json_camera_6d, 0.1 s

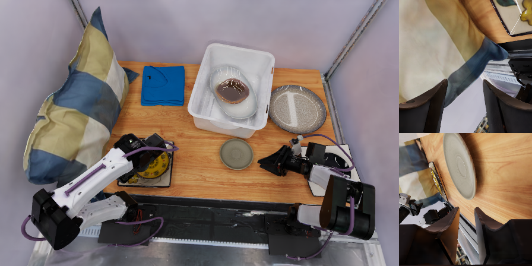R 253 119 960, -72 -21 66, 40 65 65, 25. L -303 122 830, -58 9 81, 52 81 28, 50. Camera 959, 1 -47 -88
{"right": {"position": [0.253, 0.119, 0.960], "rotation": [0.562, -0.731, 0.387, 0.398, 0.649, 0.648], "gripper": 0.025}, "left": {"position": [-0.303, 0.122, 0.830], "rotation": [0.632, -0.583, 0.511, 0.518, 0.808, 0.281], "gripper": 0.050}}

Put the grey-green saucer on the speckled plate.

{"right": {"position": [0.248, 0.128, 0.962], "rotation": [0.551, -0.730, 0.405, 0.387, 0.654, 0.650], "gripper": 0.026}, "left": {"position": [-0.303, 0.122, 0.829], "rotation": [0.632, -0.583, 0.511, 0.518, 0.808, 0.281], "gripper": 0.050}}
